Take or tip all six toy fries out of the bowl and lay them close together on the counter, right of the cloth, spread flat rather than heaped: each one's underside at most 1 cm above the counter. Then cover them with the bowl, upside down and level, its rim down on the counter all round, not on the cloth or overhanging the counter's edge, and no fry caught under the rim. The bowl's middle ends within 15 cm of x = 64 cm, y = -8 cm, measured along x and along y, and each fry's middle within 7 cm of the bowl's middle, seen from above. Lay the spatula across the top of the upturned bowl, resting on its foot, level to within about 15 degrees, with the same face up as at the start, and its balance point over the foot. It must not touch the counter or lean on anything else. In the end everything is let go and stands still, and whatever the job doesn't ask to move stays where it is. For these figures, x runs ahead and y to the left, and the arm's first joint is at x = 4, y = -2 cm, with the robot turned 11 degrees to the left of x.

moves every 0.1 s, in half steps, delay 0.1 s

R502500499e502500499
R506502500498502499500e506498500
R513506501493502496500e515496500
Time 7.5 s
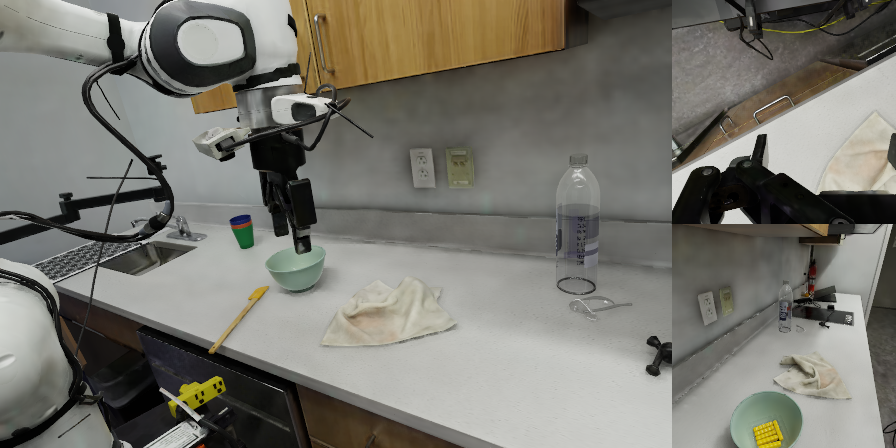C519 R473554387493600499456498590088e376469330

R521510503488504493500e525494500
R531514508484506488500e535490499
R543518515481508482500e546488500
R553518521480508479500e557486503
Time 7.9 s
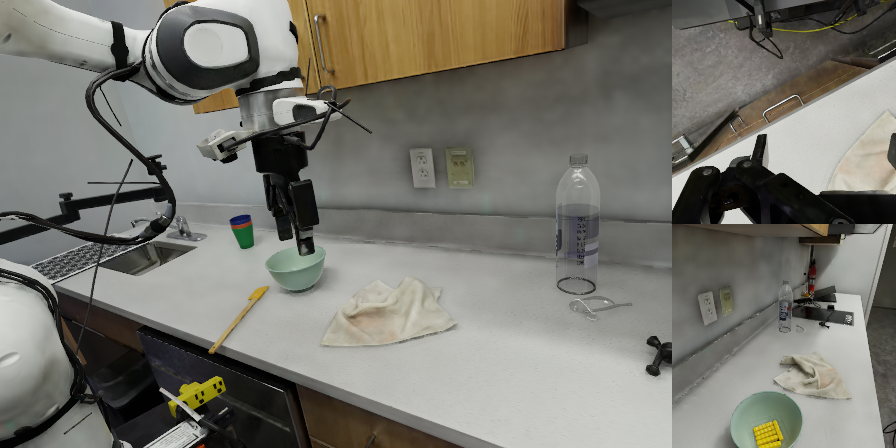C519 R475556387496600493457505590088e378468330

R560520529479508475500e565486509
R566518538478508471500e571484516
R573518549478506466500e577484525
R577518564479506462500e580486534
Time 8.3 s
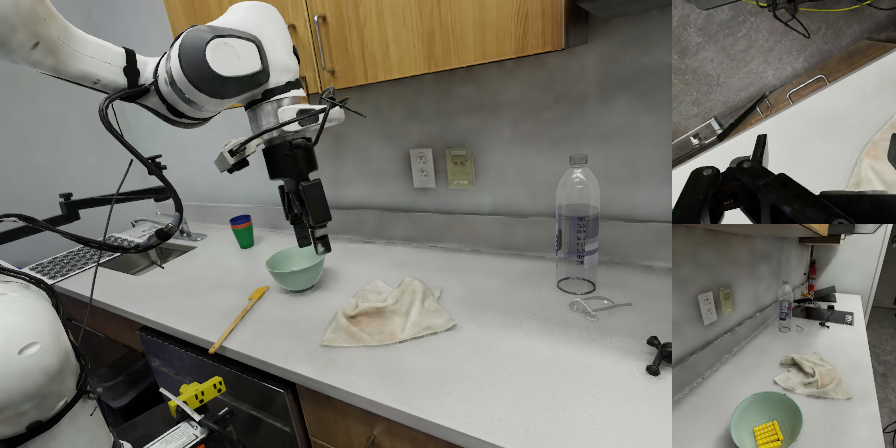C519 R482559390509598482461520590088e385466330

R577518579482504457500e582486542
R576518596486500454500e581490553
R572518613491496451500e577492562
R564516630496492447500e571494572
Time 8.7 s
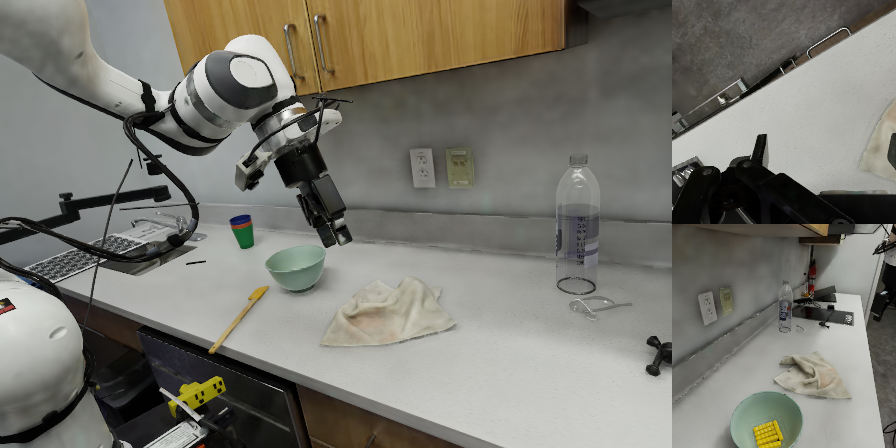C519 R491563400530592473468536587088e395465335

R554518647502488446500e565498580
R540518663506484447500e556502586
R523520676513480449500e548504595
R505522687518474452500e537508600
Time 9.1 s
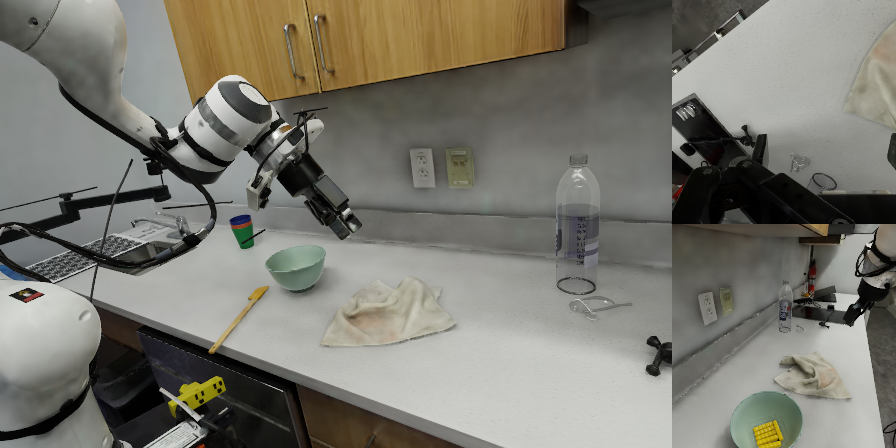C519 R497566421555580476473544585088e403464345

R486524694521470455500e526512603
R466528696524464458500e516516604
R446532697527462464500e505518602
R424538693529458469500e494522601
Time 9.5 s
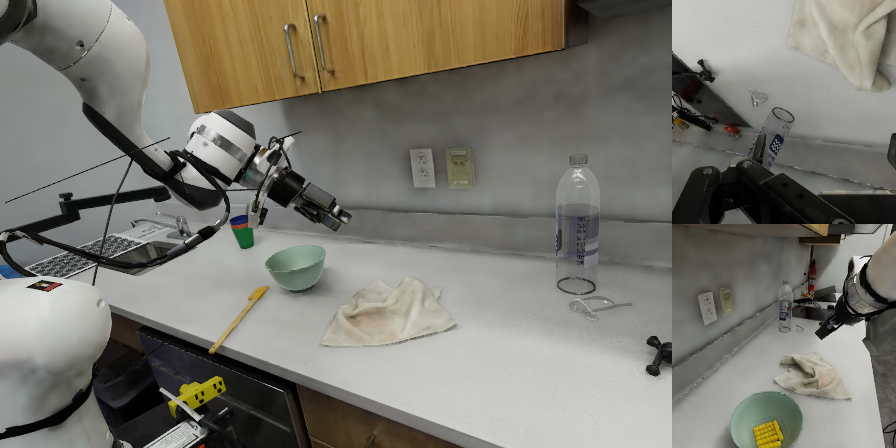C519 R493571448575566495468542585088e407466358

R403542686529456476500e485524597
R388544675528454482500e473526592
R380546661525454487500e463526587
R376546646525454491500e455528580
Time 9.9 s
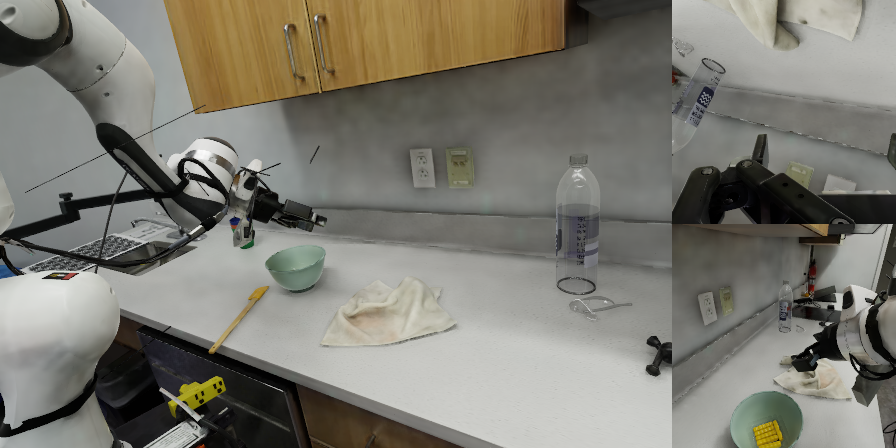C519 R477578474580555522453535581088e405468370

R375546627521454494500e453528573
R376548610518456497500e451528565
R382546594515460500500e451528557
R389544580511464501500e451526550
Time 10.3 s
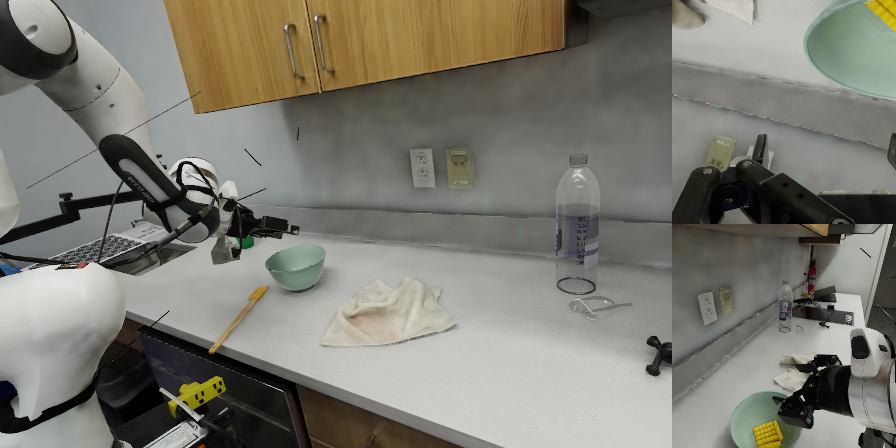C519 R456585491574550546436528572088e398472380

R400540566509468502500e454524544
R413534555507472502500e458522536
R429528544505476503500e464520528
R447520535503480503500e471516522
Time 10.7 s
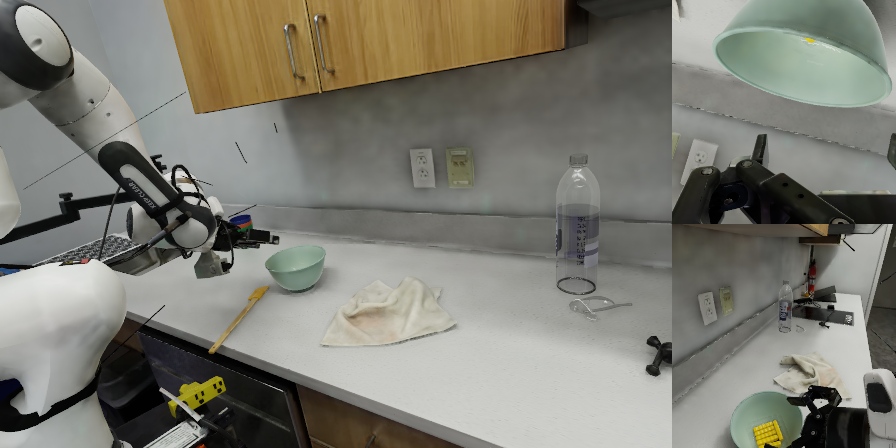C519 R440592499565548559425525562088e392475385

R467512525503486503500e479512516
R484504519502492501500e488508509
R494500516
R497498513
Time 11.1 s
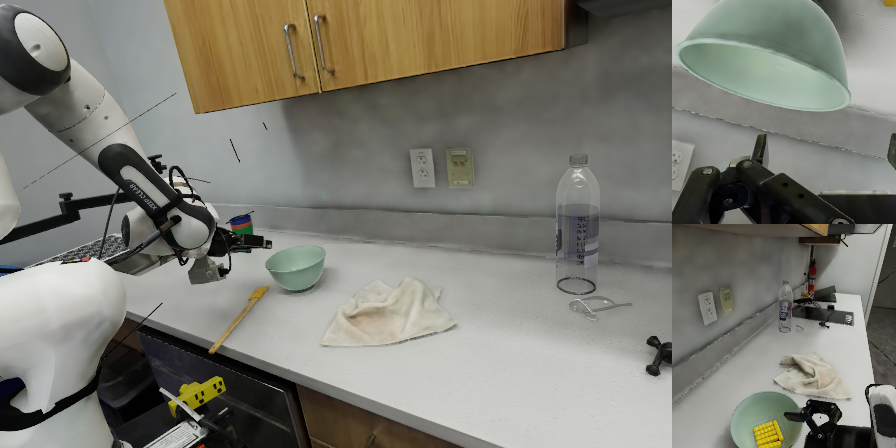C519 R435594501561548563422524558088e389476387

R497496513
R497496513
R497496513
R499498511
R500500506
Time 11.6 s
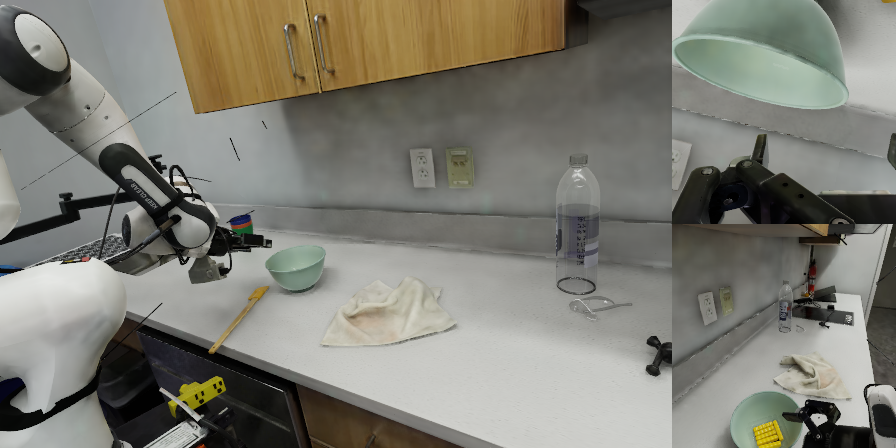C519 R435594502561548564421524557088e389476387

hold
hold
hold
hold
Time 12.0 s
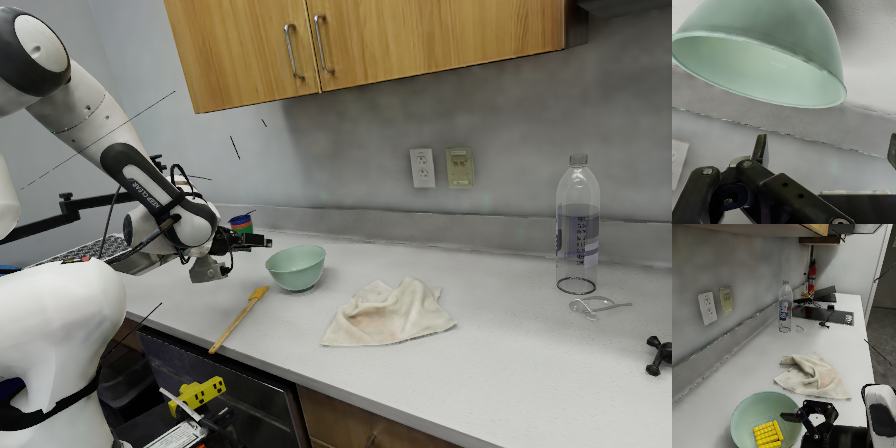C519 R435594503560548564421523557088e389477388

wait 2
R508516521500500500480
R516530537500500500480
R516532537500500500482
R520540542498500501473
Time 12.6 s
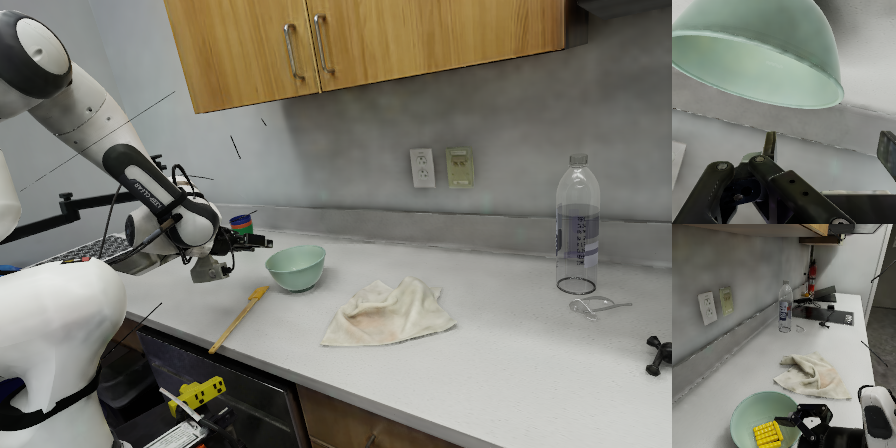C519 R435595505560548564421523556071e388478390

R522540542498500501482
R519536540500500500483
R517536533500500500485
R511534526501500502493
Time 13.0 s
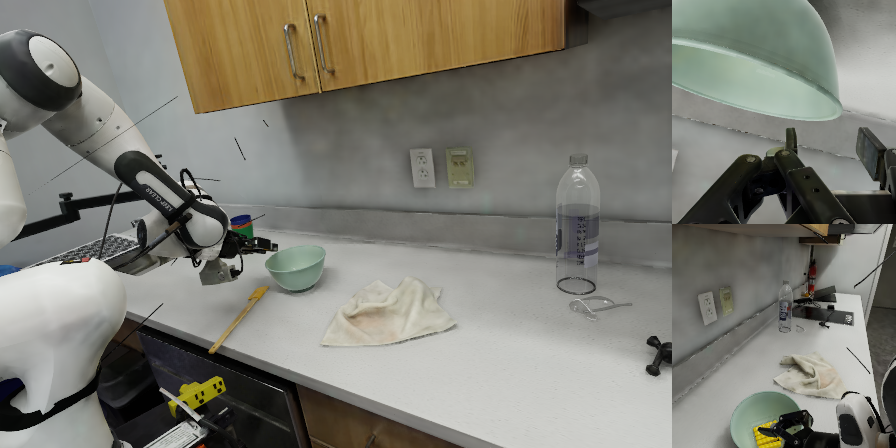C519 R438600510560547564421524556048e386483396

R508532521499500502494
R507524517
R506522513501500502493
R505522511501500502493
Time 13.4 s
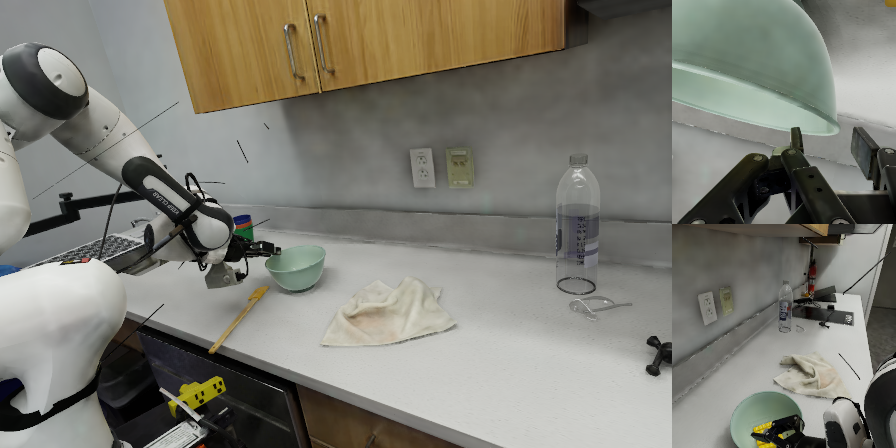C519 R439604513560547564421524556041e385487400

R505524509501500502494
R505524509
R503518510501500502485
R502512508501500502485
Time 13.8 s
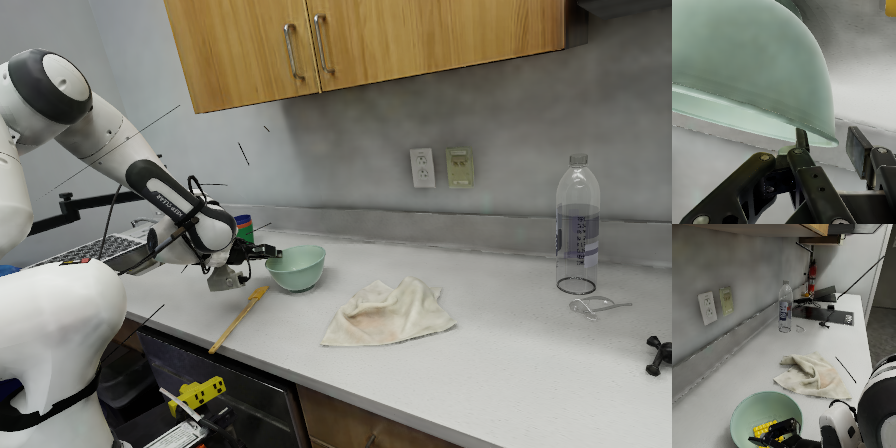C519 R439606513560547564421524556033e385488402

R502508506501500502487
R501504504
R501504504
R501504502
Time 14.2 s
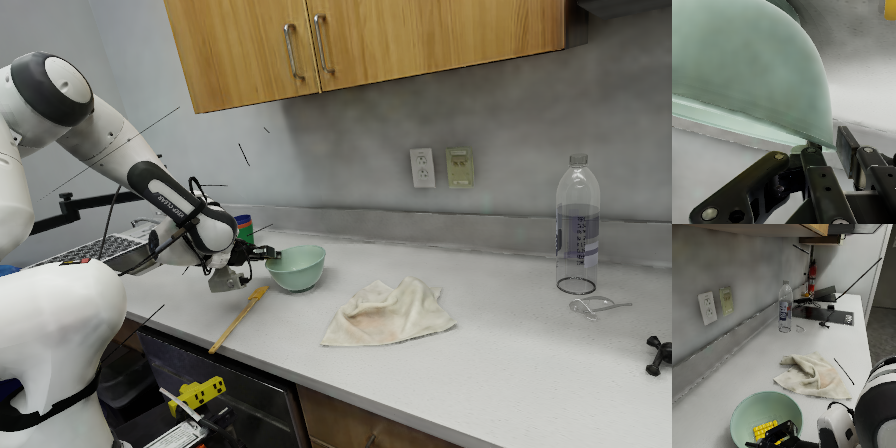C519 R439607514560547565421524556019e384489402

R502502501
hold
hold
hold
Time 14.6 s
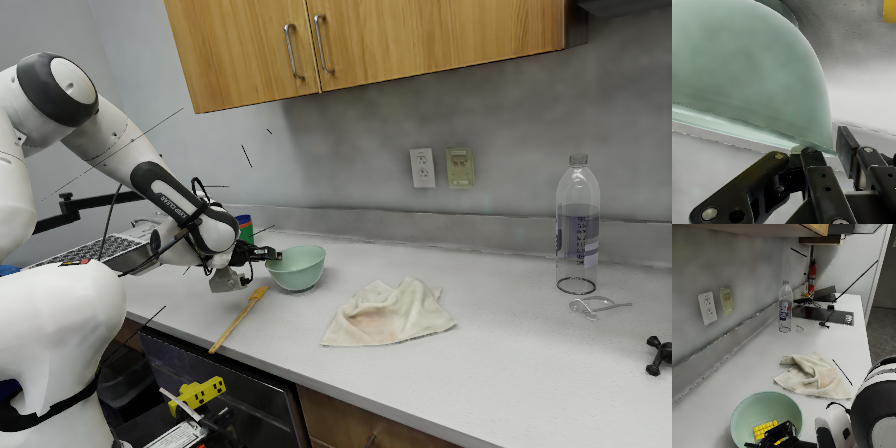C519 R440608514560548564421523556019e386489403

hold
R498496499500500500480
R499496498500500500480
R499496498500500500483
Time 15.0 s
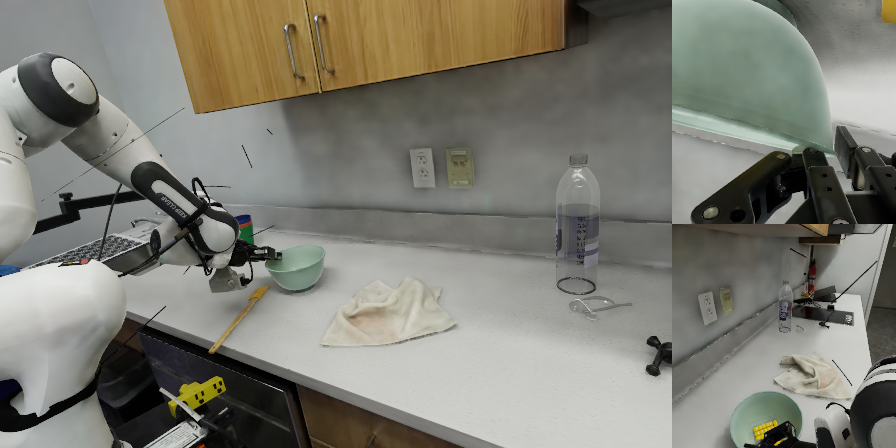C519 R440608515559548565420523556012e386489403

R499498498500500500492
R501498498500500500493
R501498496500500500494
R501498496500500500494
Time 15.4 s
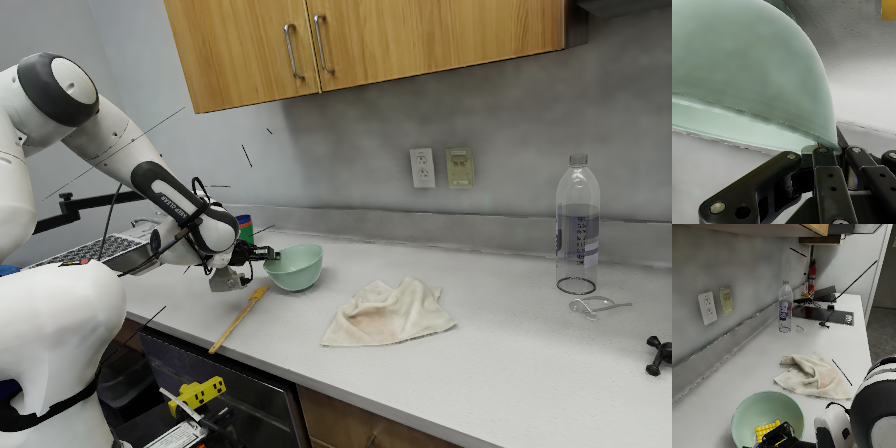C519 R440608515559548565420523556006e386489403

R501500496
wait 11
R507470496501504502494
R514440490501506504494
R534410474504512507494
R553386459505518511494
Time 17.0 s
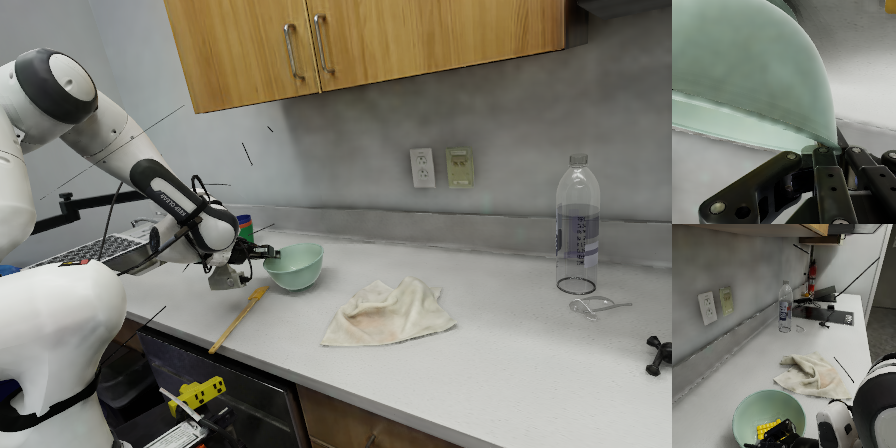C519 R441605514560548564421521558006e387487401

R570388436505524517494
R578396419506528521494
R574422414506528521494
R568442415506526521494
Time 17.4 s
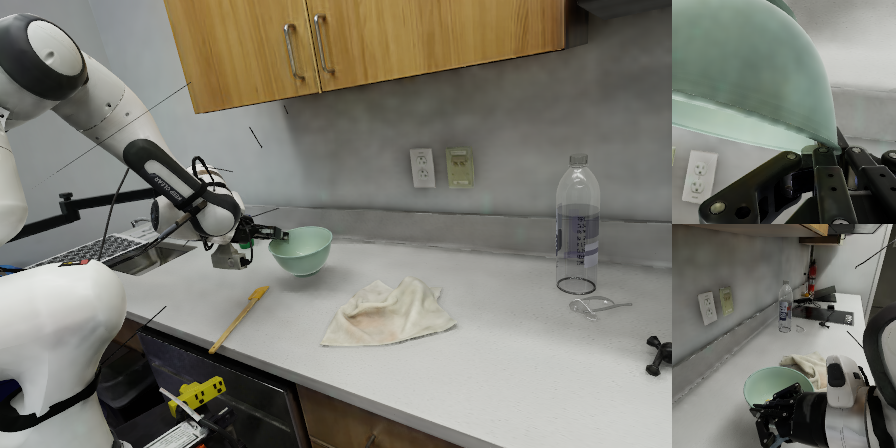C519 R452590506564549559428512568006e393478391

R562456421504524522494
R541470445502516516494
R544476449502516516494
R550480449505518517494
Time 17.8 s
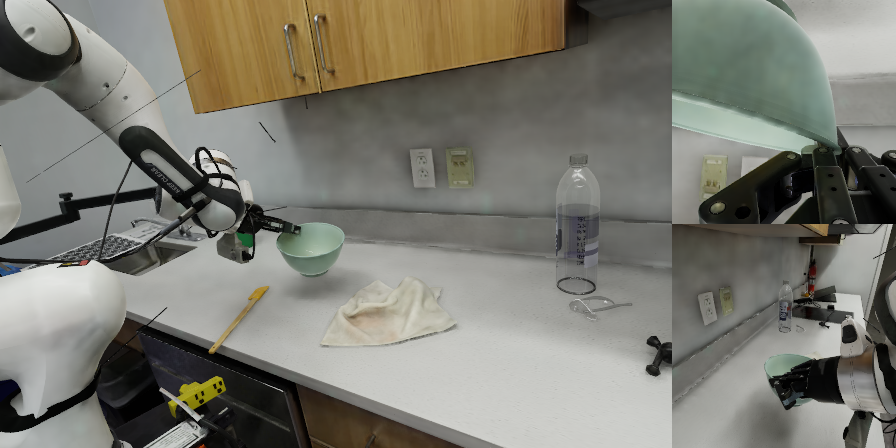C519 R461584495567552553436503577006e399473381

R561482442505522519494
R571482439508524521494
R572484437508526523494
R573484439510526522494
